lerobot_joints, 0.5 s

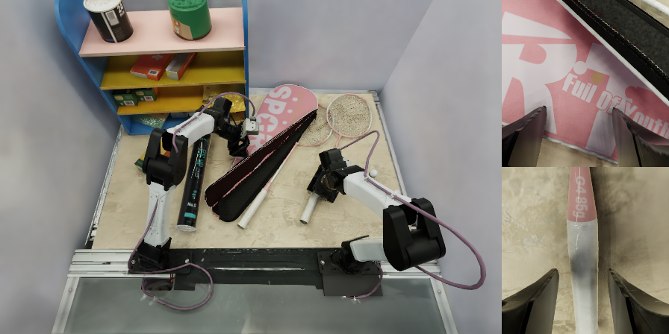R joints 16 77 37 -29 5 44, 239 -225 32, 36 1 -93, -46 -87 -19, 45. L joints -22 130 100 -37 47 59, 423 27 47, -3 -77 -63, -100 1 3, 60. Camera -166 10 954, 49 0 -87, 1 -100 0
{"right_j1.pos": 16.0, "right_j2.pos": 76.8, "right_j3.pos": 37.4, "right_j4.pos": -29.4, "right_j5.pos": 5.4, "right_j6.pos": 43.8, "right_grip.pos": 52, "left_j1.pos": -22.4, "left_j2.pos": 130.1, "left_j3.pos": 99.5, "left_j4.pos": -37.1, "left_j5.pos": 46.6, "left_j6.pos": 58.7, "left_grip.pos": 69}

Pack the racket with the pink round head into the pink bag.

{"right_j1.pos": 16.2, "right_j2.pos": 78.7, "right_j3.pos": 34.8, "right_j4.pos": -24.7, "right_j5.pos": 5.3, "right_j6.pos": 43.7, "right_grip.pos": 53, "left_j1.pos": -22.5, "left_j2.pos": 130.9, "left_j3.pos": 99.4, "left_j4.pos": -37.6, "left_j5.pos": 45.6, "left_j6.pos": 59.0, "left_grip.pos": 70}
